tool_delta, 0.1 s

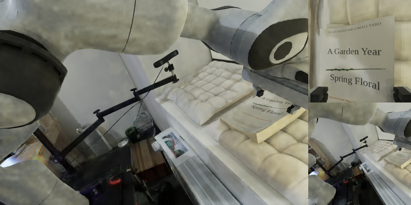R 227 323 406, -11 96 24, 36 26 -89, 78. Camera 445, -18 43 88, 92 39 0

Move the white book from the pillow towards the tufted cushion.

R489508502496501501500
